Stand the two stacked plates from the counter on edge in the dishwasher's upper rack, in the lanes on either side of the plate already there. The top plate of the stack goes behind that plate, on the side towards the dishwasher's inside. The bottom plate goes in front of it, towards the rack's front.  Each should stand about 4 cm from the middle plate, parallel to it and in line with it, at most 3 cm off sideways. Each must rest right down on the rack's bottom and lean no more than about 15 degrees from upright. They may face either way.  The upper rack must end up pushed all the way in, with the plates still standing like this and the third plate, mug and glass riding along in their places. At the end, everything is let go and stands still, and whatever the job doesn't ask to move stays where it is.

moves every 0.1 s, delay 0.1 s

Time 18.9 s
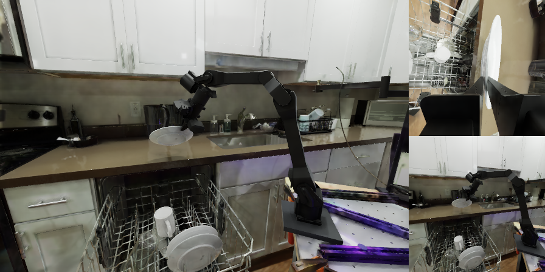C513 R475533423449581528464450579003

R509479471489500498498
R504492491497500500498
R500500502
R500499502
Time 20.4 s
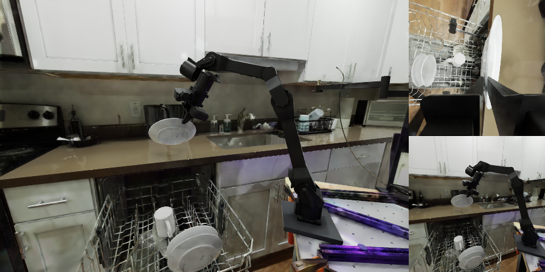C513 R477525414451585519464461585003

R498532442483499492498
R504545418477498488498
R517551404474499483498
R530552401476501479498
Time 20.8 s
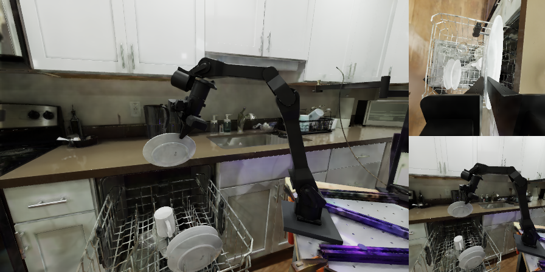C513 R478538388462592497460487591003

R541549408479502476498
R546541422484502477498
R543531443489503480498
R529518467494502487498
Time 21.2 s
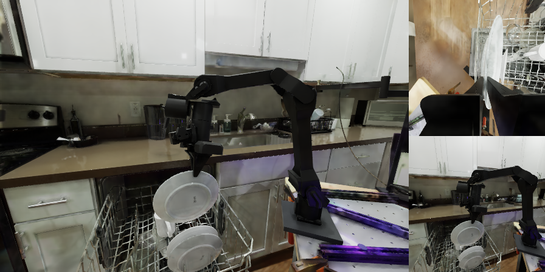C513 R494556354490596473464522591003

R513507488498501495498
R503501498
hold
hold
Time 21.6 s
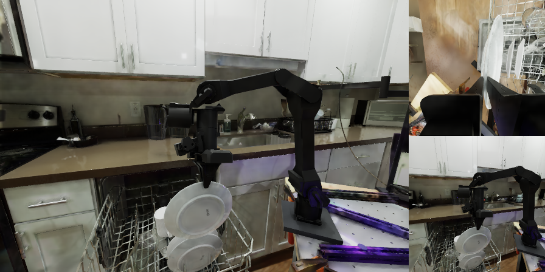C513 R499559348496595470467527590003

hold
R500506500
R499512501500501499498
R500516502
R500516502500501498498
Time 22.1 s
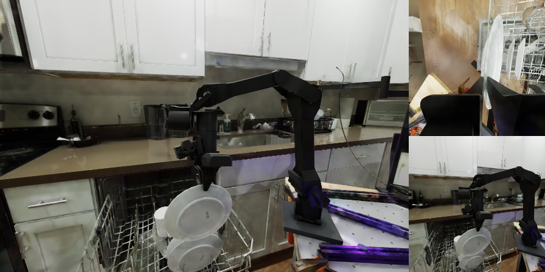C513 R499562348497595470468527591003

R500516502
R500516501
R499515501500501499498
R500512501
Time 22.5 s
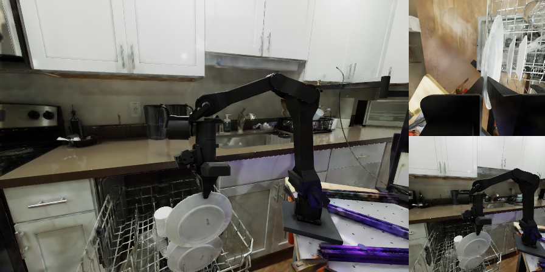C513 R499568349498595470469528591003

R500512502
R500514502
R500516503
R500515502
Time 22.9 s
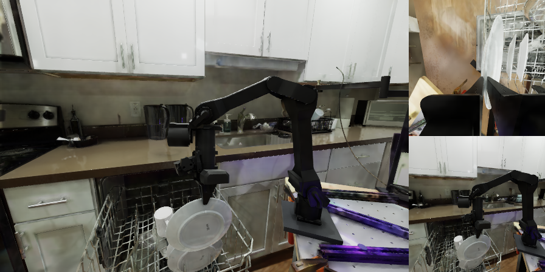C513 R499573350498595470470528591003

R500515502
R500516502
R500516502
R500515502
